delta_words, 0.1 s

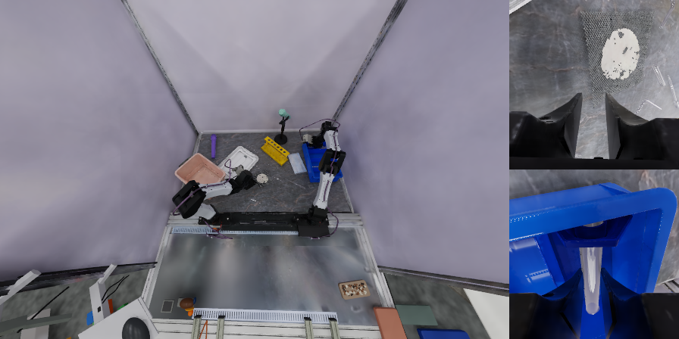R 433 903 704, -24 92 30, 9 -29 95, 19. L -43 907 401, 30 75 59, 79 -54 28, 27. Camera 955, -3 87 49, 100 4 0

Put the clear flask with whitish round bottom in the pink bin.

R right 1 down 6 away 8 tipaway 1 ccw 1 tipright 3 close 19 L right 0 tipaway 0 close 1
